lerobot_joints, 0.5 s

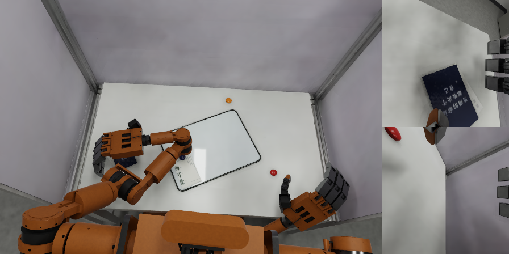R joints 91 -75 -139 -78 -116 112 130, 334 -428 94, 77 0 -63, -1 100 -1, 114, tips -129 -30 147, -226 -162 111, -204 -195 108, -176 -221 95. L joints -121 -112 -70 43 -96 132 -91, 384 342 57, -10 -17 -98, -87 49 0, 98, tips -133 46 139, -190 156 121, -167 187 119, -138 211 108. Camera 1 30 1214, 42 2 -91, 10 -99 2
{"right_j1.pos": 91.0, "right_j2.pos": -75.0, "right_j3.pos": -139.0, "right_j4.pos": -78.3, "right_j5.pos": -115.7, "right_j6.pos": 112.0, "right_j7.pos": 129.6, "right_grip.pos": 100, "right_thumb_x.pos": -129.0, "right_thumb_y.pos": -29.9, "right_thumb_z.pos": 147.4, "right_index_x.pos": -225.9, "right_index_y.pos": -161.9, "right_index_z.pos": 111.3, "right_middle_x.pos": -203.8, "right_middle_y.pos": -194.9, "right_middle_z.pos": 108.0, "right_ring_x.pos": -176.1, "right_ring_y.pos": -221.0, "right_ring_z.pos": 95.2, "left_j1.pos": -120.5, "left_j2.pos": -112.4, "left_j3.pos": -70.4, "left_j4.pos": 42.5, "left_j5.pos": -95.9, "left_j6.pos": 132.3, "left_j7.pos": -91.4, "left_grip.pos": 81, "left_thumb_x.pos": -132.5, "left_thumb_y.pos": 45.7, "left_thumb_z.pos": 139.0, "left_index_x.pos": -189.6, "left_index_y.pos": 156.3, "left_index_z.pos": 121.2, "left_middle_x.pos": -166.5, "left_middle_y.pos": 187.3, "left_middle_z.pos": 119.2, "left_ring_x.pos": -138.2, "left_ring_y.pos": 211.4, "left_ring_z.pos": 108.1}

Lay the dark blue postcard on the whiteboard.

{"right_j1.pos": 91.0, "right_j2.pos": -75.0, "right_j3.pos": -139.0, "right_j4.pos": -78.3, "right_j5.pos": -115.7, "right_j6.pos": 112.0, "right_j7.pos": 129.6, "right_grip.pos": 100, "right_thumb_x.pos": -129.0, "right_thumb_y.pos": -29.9, "right_thumb_z.pos": 147.4, "right_index_x.pos": -225.2, "right_index_y.pos": -161.6, "right_index_z.pos": 111.9, "right_middle_x.pos": -203.8, "right_middle_y.pos": -194.9, "right_middle_z.pos": 108.0, "right_ring_x.pos": -175.9, "right_ring_y.pos": -220.9, "right_ring_z.pos": 95.3, "left_j1.pos": -122.5, "left_j2.pos": -112.6, "left_j3.pos": -68.7, "left_j4.pos": 39.3, "left_j5.pos": -99.6, "left_j6.pos": 133.4, "left_j7.pos": -93.3, "left_grip.pos": 81, "left_thumb_x.pos": -132.4, "left_thumb_y.pos": 45.6, "left_thumb_z.pos": 139.0, "left_index_x.pos": -189.1, "left_index_y.pos": 155.9, "left_index_z.pos": 121.4, "left_middle_x.pos": -166.3, "left_middle_y.pos": 187.1, "left_middle_z.pos": 119.4, "left_ring_x.pos": -139.0, "left_ring_y.pos": 212.0, "left_ring_z.pos": 107.6}
